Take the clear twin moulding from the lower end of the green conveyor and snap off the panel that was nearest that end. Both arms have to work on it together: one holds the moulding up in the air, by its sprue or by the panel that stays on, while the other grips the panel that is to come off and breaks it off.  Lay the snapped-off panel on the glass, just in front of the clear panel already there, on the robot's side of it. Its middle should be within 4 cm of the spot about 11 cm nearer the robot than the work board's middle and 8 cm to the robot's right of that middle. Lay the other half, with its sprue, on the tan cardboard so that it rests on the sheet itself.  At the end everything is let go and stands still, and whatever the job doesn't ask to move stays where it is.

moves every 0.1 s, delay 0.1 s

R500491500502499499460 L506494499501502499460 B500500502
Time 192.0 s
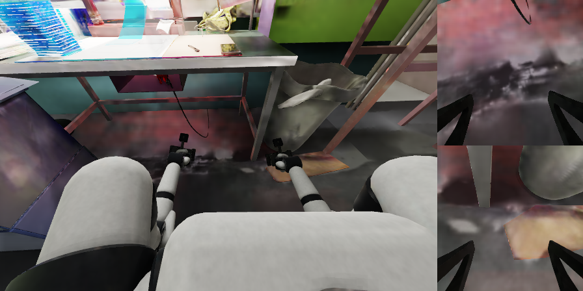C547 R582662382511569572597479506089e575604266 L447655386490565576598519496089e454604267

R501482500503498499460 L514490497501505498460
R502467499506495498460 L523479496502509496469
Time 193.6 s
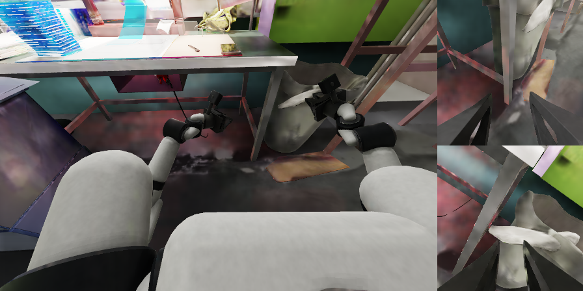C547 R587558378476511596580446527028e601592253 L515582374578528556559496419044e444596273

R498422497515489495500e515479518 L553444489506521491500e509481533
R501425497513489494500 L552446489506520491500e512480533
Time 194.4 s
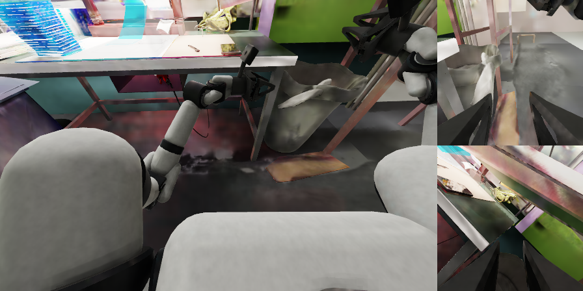C547 R587510376454486587568431525028e608578267 L545548369597506522522501402044e454584293

R500495500 L507499496499503499500
L504502497
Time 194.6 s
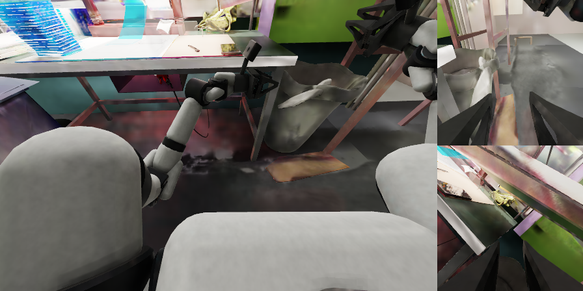C547 R587509376453485587567430524028e608578268 L546548369598505520520501402044e454584293

L503502497
L503502497
L503501498
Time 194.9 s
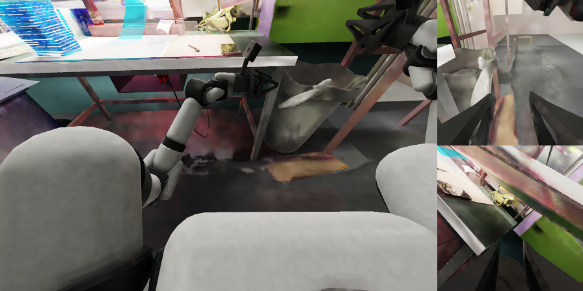C547 R587509376453485587567430524028e608578268 L546548369598505520520500402044e454584293

L502501499
hold
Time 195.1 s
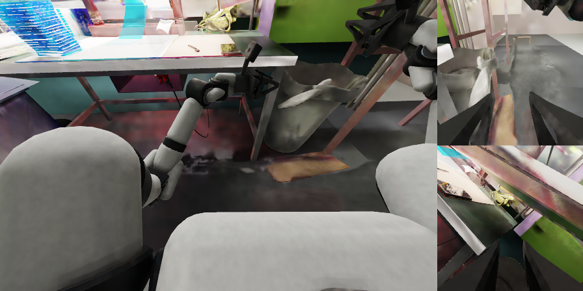C547 R587509376453485587567430525028e608578268 L546548368598505519519500402044e455584293

hold
R500493500e500493500 L500493499e500493500
R500486500e500486500 L500486499e500486500
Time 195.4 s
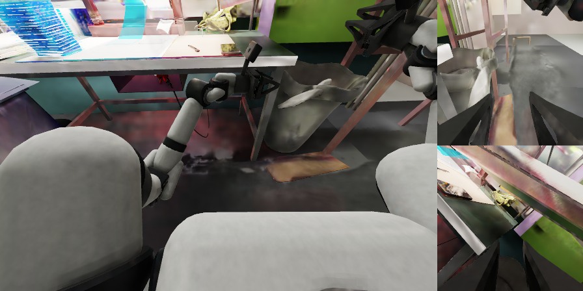C547 R587509376453486587567431525028e608577268 L547547368598504518518500402044e455583294

R500481500e499481499 L499482501e500480499
R501479500e498478499 L499480502e500477498
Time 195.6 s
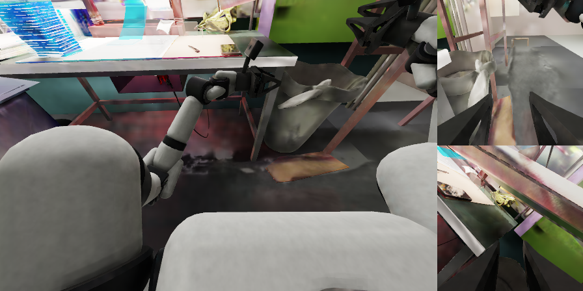C547 R587508376453486587567430525028e609576268 L547546368598504518518500402044e455583294

R500478500e498478499 L499480502e500477498
R501479500e498479499 L499481502e501478497
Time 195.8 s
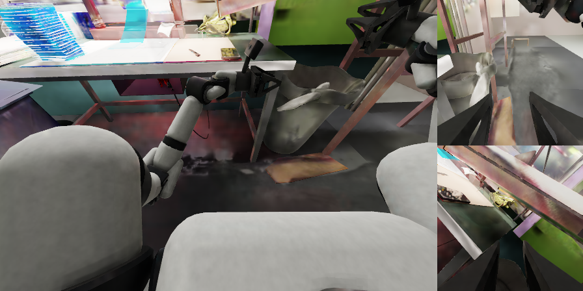C547 R587507376453486587567430525028e609576268 L547545367598504518518500402044e455582294

R501478500e497477498 L499481502e501476497
R501478500e498477499 L498481502e500477497
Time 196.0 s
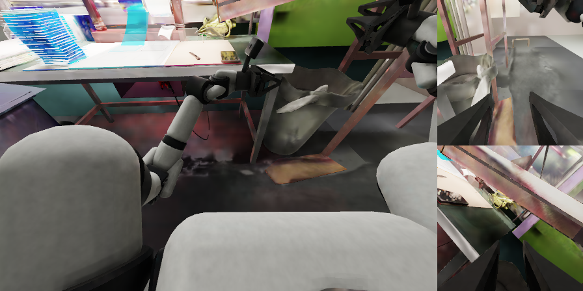C547 R587507376453486587567430525028e609576268 L547545368598504518518501402044e455583294

R501480500e497479498 L498482501e500478497
R502478500e497477498 L498481502e501476496
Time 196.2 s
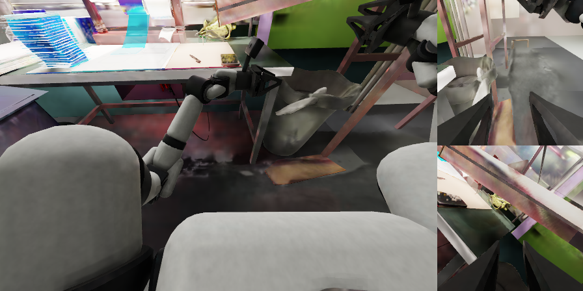C547 R587507376453486587567430525028e609576268 L547545368598504518518501402044e454582294

R501478500e497477498 L498481502e500476497
R502480500e497479498 L499481502e501478496
